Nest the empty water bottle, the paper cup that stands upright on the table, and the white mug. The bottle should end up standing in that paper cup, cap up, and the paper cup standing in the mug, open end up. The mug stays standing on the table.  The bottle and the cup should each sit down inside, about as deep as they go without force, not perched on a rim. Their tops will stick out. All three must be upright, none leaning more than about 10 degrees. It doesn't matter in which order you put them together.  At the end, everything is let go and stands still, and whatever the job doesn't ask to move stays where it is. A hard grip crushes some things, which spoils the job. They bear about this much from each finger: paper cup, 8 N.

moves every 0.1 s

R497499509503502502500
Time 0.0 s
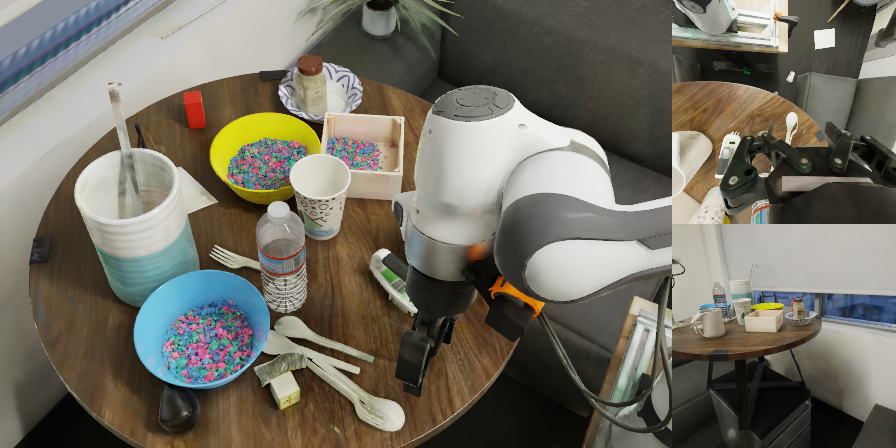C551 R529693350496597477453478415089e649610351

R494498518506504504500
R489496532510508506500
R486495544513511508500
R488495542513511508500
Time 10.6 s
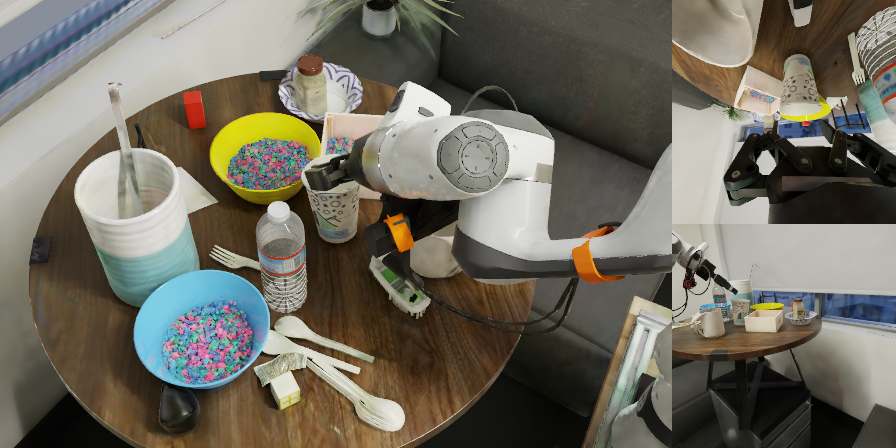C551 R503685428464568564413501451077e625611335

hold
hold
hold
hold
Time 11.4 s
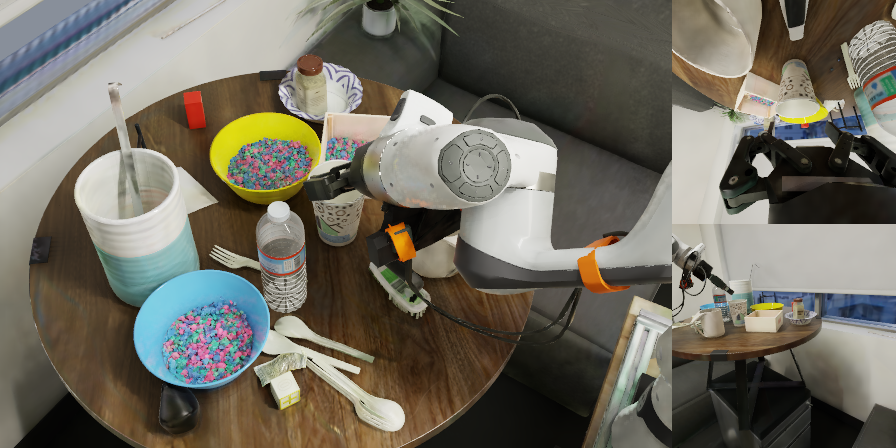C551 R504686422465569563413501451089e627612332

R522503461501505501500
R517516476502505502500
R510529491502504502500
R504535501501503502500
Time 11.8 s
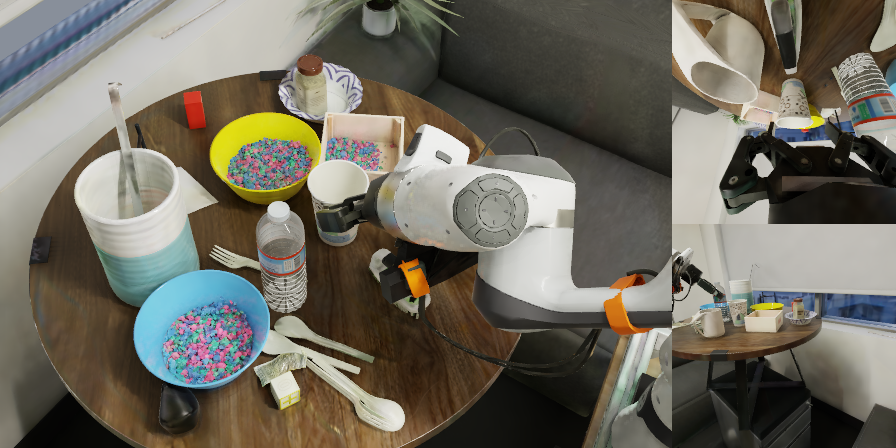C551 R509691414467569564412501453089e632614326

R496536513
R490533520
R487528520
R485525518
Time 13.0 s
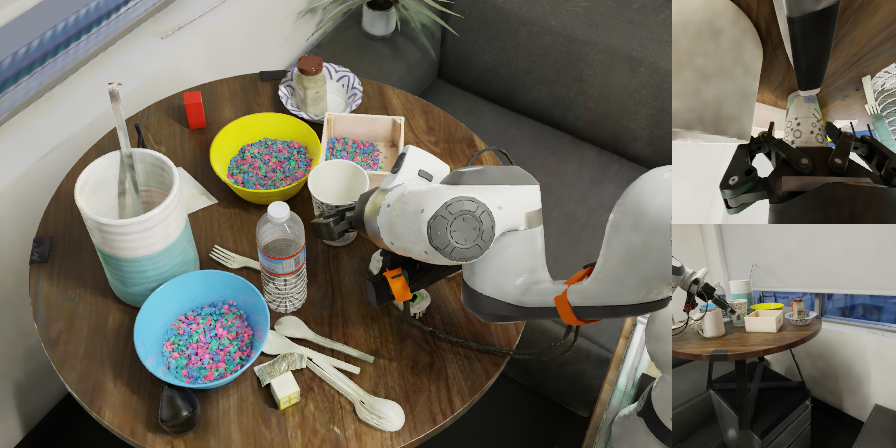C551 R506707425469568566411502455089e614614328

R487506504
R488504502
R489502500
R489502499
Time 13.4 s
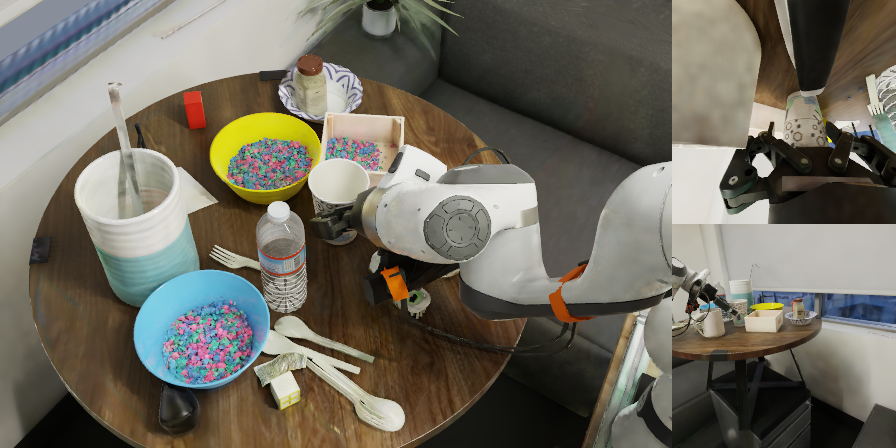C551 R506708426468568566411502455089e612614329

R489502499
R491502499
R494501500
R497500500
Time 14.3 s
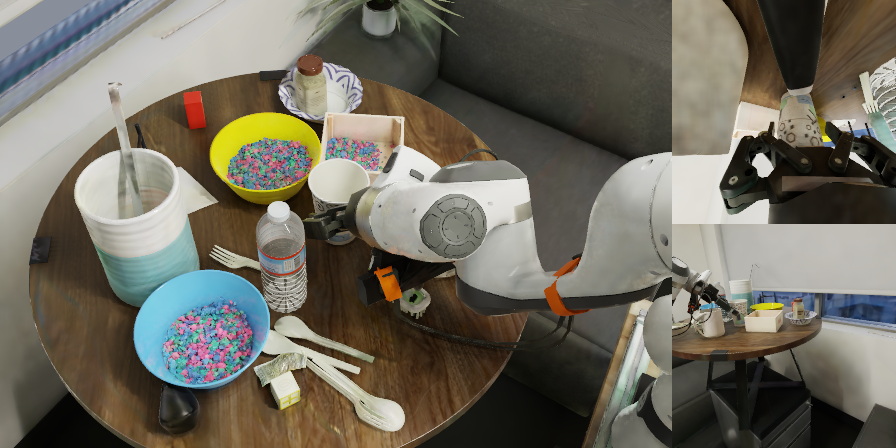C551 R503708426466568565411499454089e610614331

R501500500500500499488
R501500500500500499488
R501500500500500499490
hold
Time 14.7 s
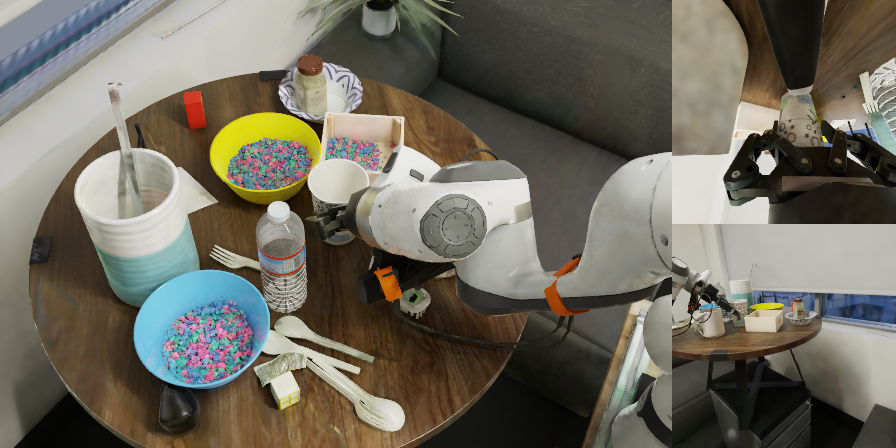C551 R503708426466568565411499454077e610614331

hold
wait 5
R500498502
R499497505
R498495506
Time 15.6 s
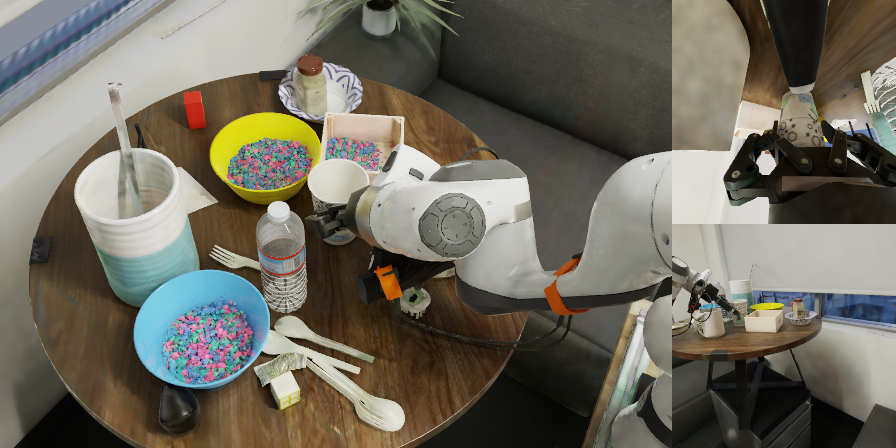C551 R503708426467568565411500455077e610614331

R498493506
R498491505
R498489503
R498485501
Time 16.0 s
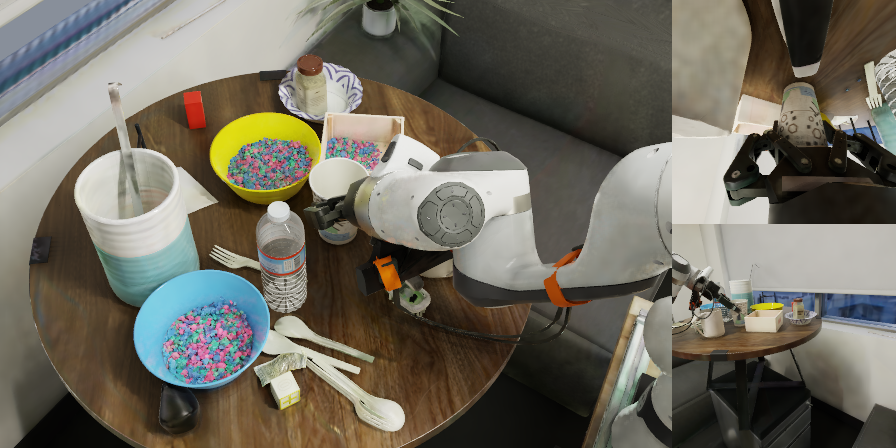C551 R503705428467568565411500455077e611613332

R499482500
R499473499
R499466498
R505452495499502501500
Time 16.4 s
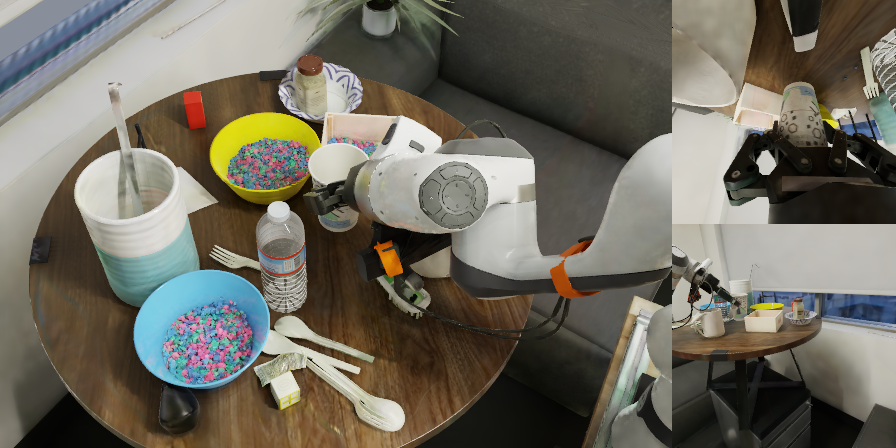C551 R503698429467568565411501454077e616612334

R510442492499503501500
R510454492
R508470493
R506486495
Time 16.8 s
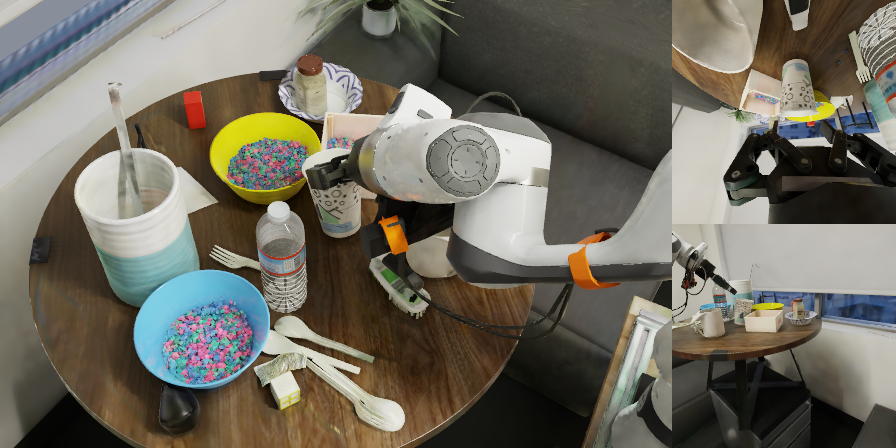C551 R505685427469569566410501456077e624612333

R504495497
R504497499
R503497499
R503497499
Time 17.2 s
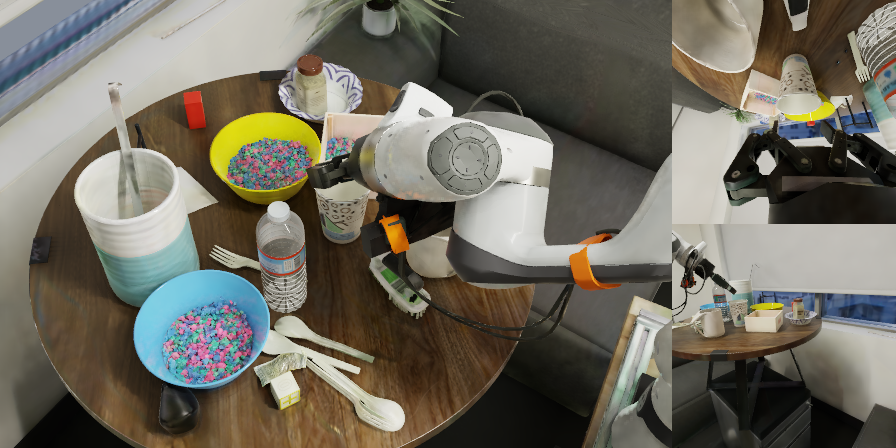C551 R505684427469569565410500457077e625612332

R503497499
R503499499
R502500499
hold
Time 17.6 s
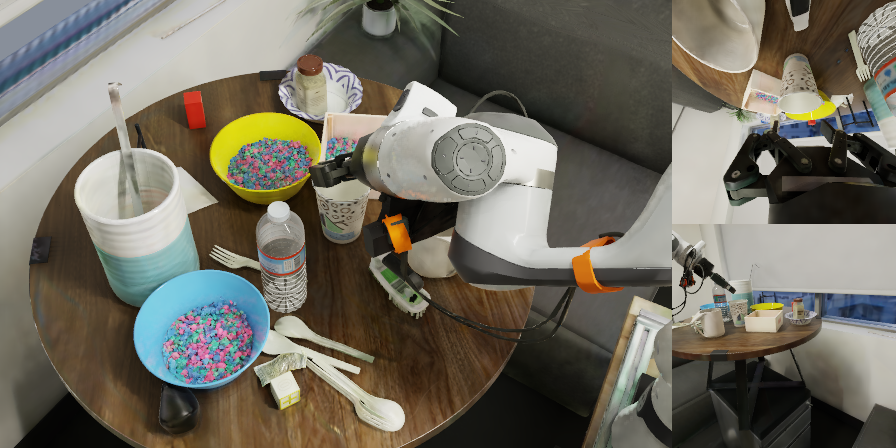C551 R506684427469569566410500457077e626612331

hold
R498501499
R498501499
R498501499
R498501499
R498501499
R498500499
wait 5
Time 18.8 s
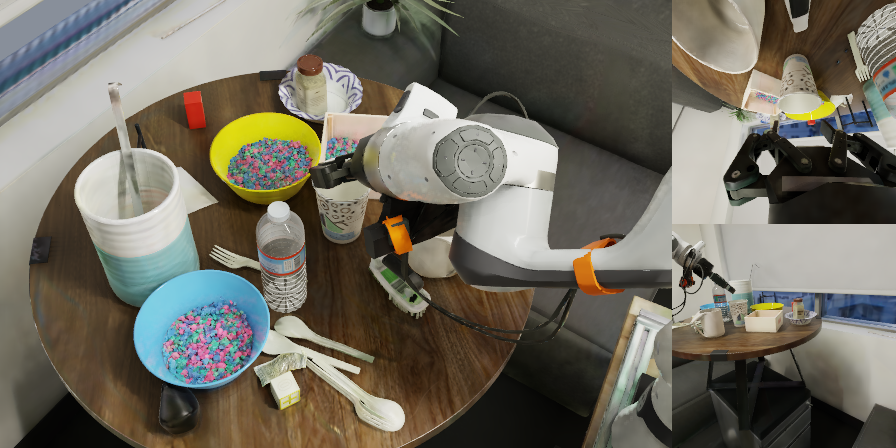C551 R506684427469568566410500457077e626612330

R503502492499500499512
R507504483498501499512
R512510471496502498510
R519513464495503496500
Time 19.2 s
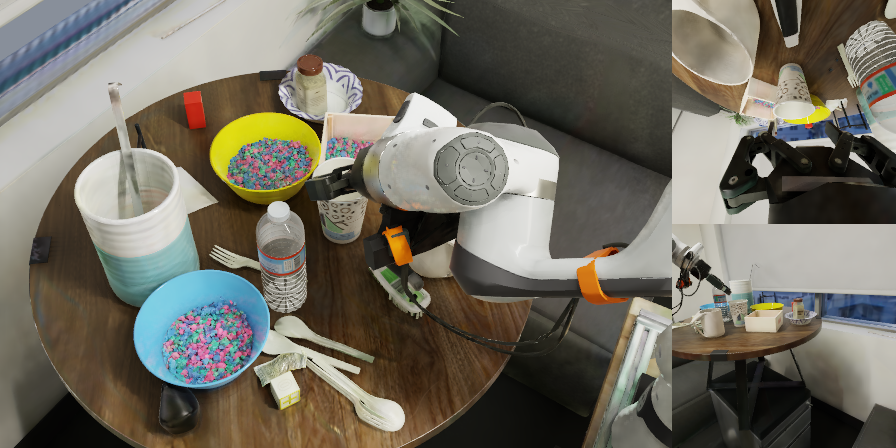C551 R506686421468571563410498457089e627613330

R520511470496504496500
R516519486498503497500
R511529503500503498500
R507530510500503499500
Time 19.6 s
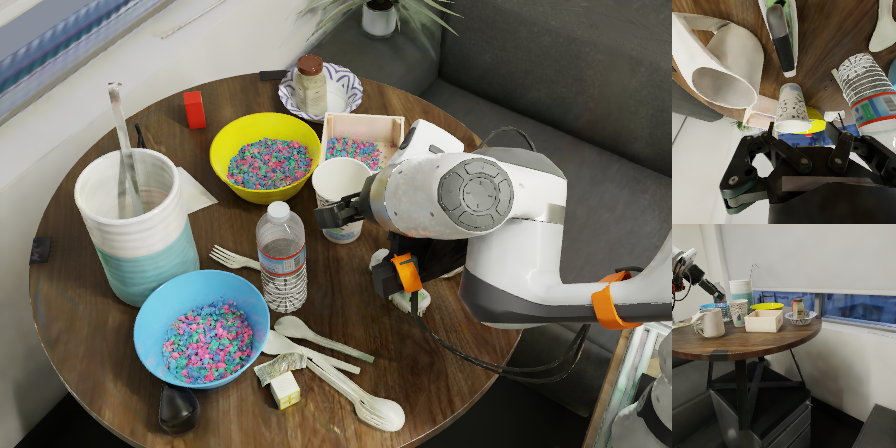C551 R509691415471573561410500457089e631614328

R499531517
R494528521
R492524522
R492522521
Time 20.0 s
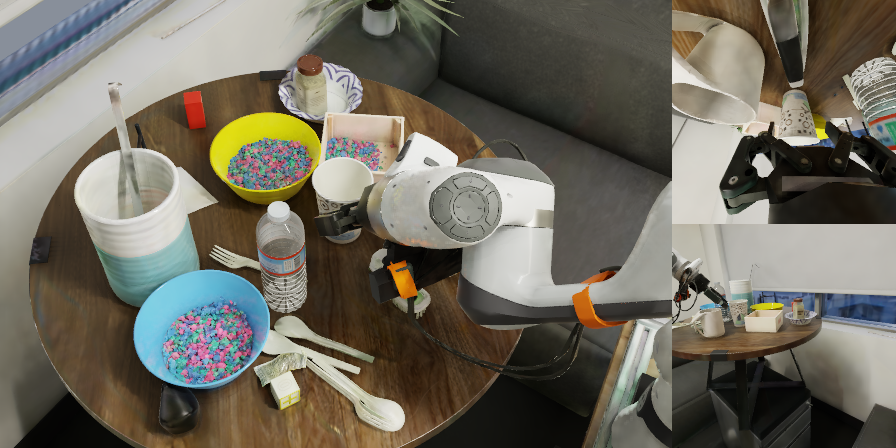C551 R509701419472574562409501458089e624613329

R491518518
R491514516
R491509513
R491506512
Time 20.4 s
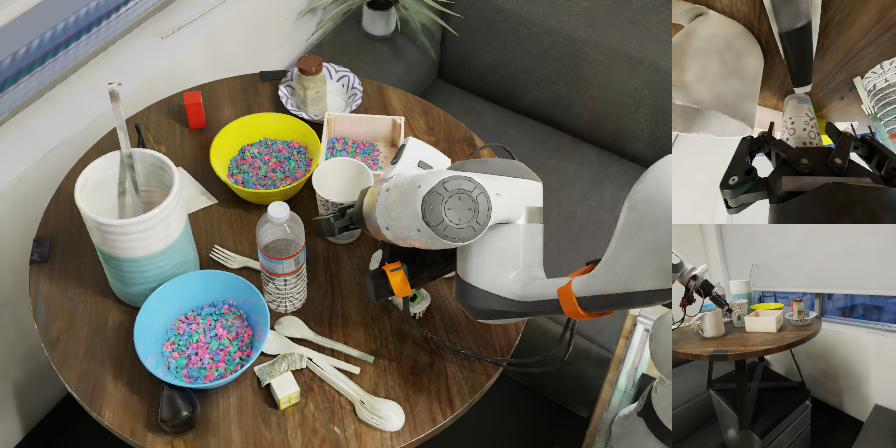C551 R508706423472574561409501458089e618612332

R491505511
R492505511
R492505511
R492505511
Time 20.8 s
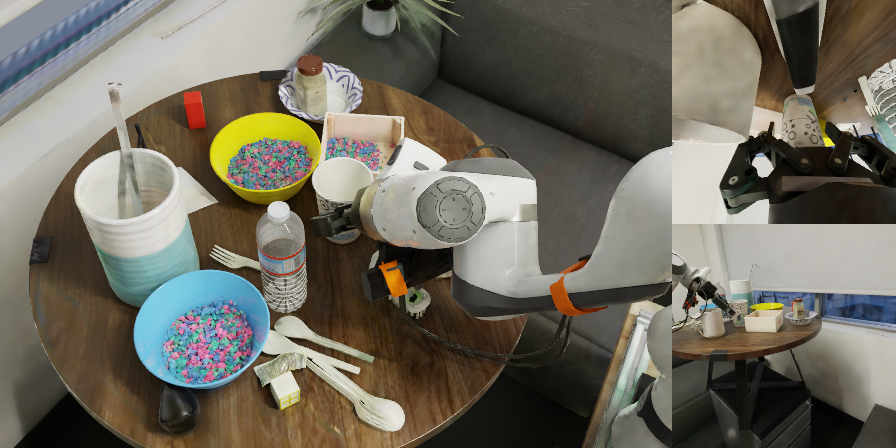C551 R507708424472574562409501458089e616612333

R493503509
R493501507
R494499506
R495498505
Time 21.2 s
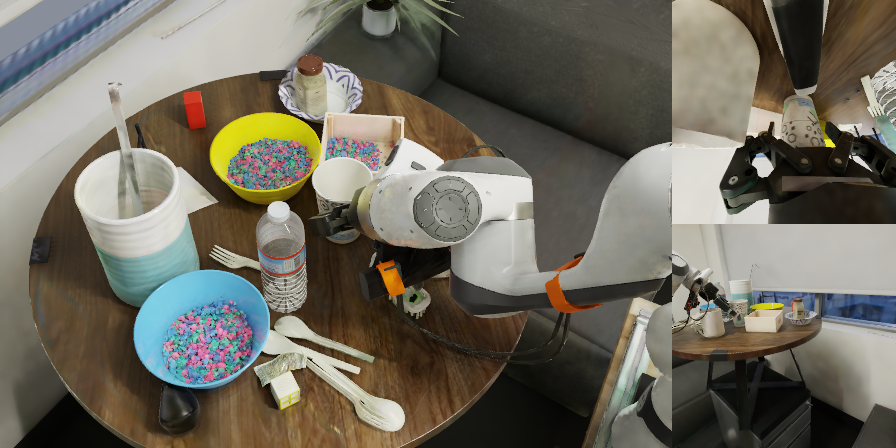C551 R506709425472574561409501458089e614612334

R495498505
R495498505
R496499505
R497499503
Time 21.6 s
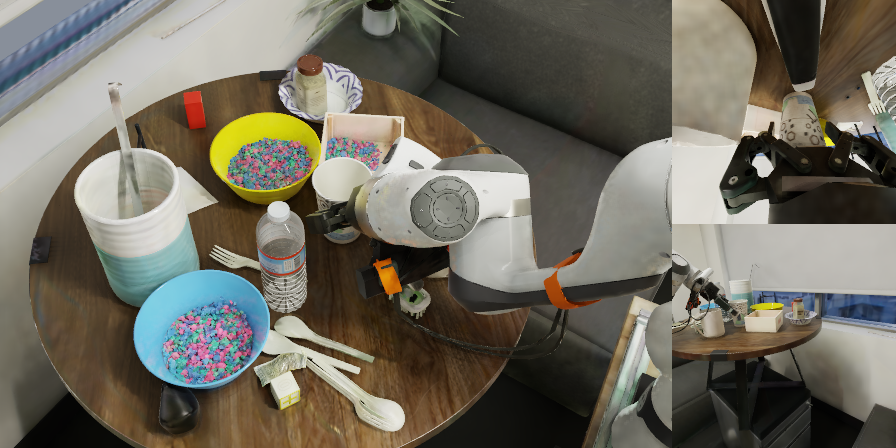C551 R506708426472573562409500459089e614612335

R499500502
hold
hold
hold
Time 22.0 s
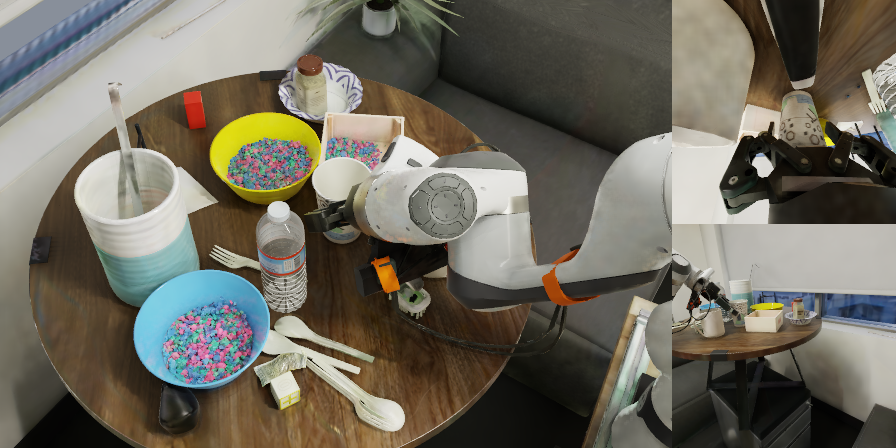C551 R505708427472573562409500459089e613611336

hold
R501499500500500500488
R501499500500500500488
R501499500500500500490
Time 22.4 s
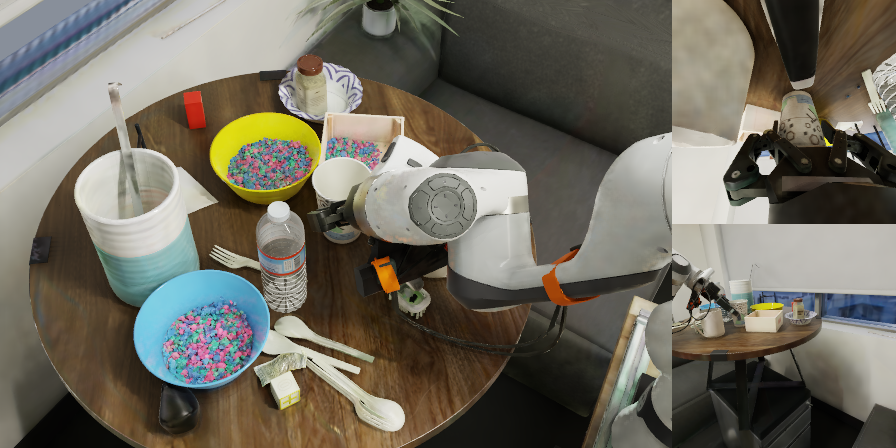C551 R505708427472573562409500459077e613611336

hold
hold
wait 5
R499498501503500501500
R497497503505500502500
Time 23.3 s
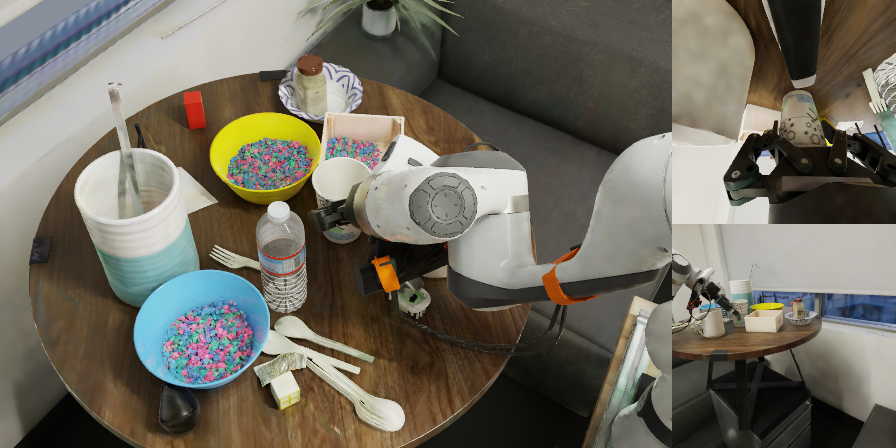C551 R505708427472573562409500459077e613612335

R496495505507500503500
R497494508509500503500
R498491508509501503500
R500489507509501503500
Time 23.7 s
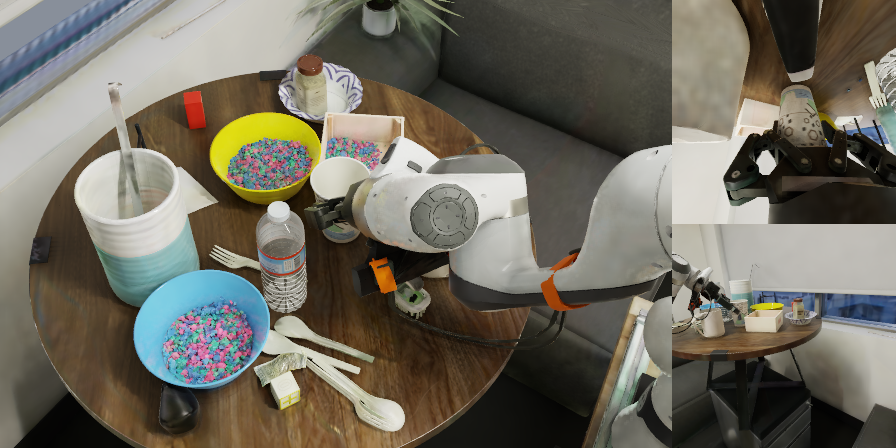C551 R504706428470569566409499459077e611613332

R501486505507501502500
R501485503505500502500
R502490502503500501500
R502494501
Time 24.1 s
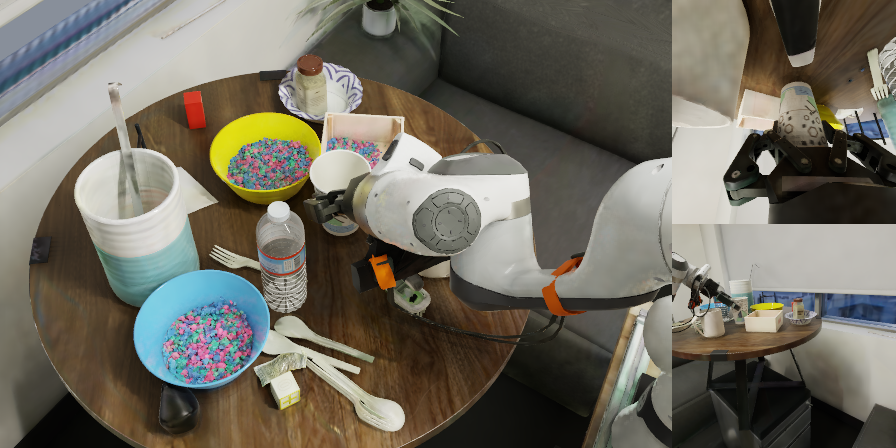C551 R503702429469565569409500459077e611615328

R501498500
hold
hold
hold
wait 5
